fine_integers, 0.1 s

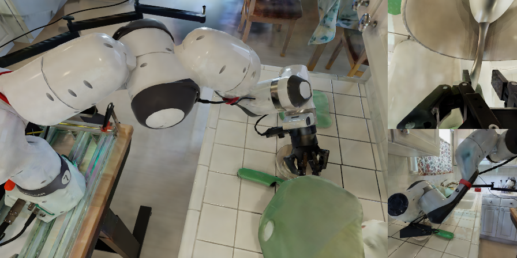R 724 133 81, 29 -78 -56, 93 37 -4, 34. Camera 427 -226 831, -9 55 -83, 99 16 0
72421,13336,8121,12465,18844,-7070,3436

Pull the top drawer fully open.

71089,15623,10184,12463,18892,-7083,3381
